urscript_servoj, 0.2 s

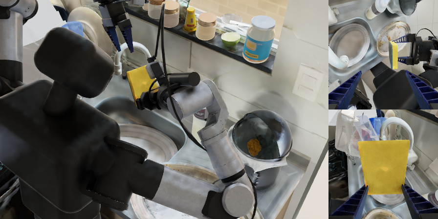R joints -43 -63 -5 -138 -103 75 -86, 301 -52 432, 27 81 -52, 94 -34 -4, 72. L joints 43 154 88 -72 153 94 63, 333 58 542, -9 -50 -86, -31 -80 50, 103. Camera -408 -661 1285, 57 43 -70, 61 -79 0
servoj([-0.7543, -1.1000, -0.0941, -2.4155, -1.7950, 1.3099, -1.4955]) # right
rq_move(77) # right
servoj([0.7440, 2.6802, 1.5284, -1.2613, 2.6647, 1.6426, 1.0991]) # left
rq_move(0) # left

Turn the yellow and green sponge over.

rq_move(103) # right
servoj([0.7469, 2.8090, 1.4878, -1.1548, 2.7450, 1.6636, 1.0825]) # left
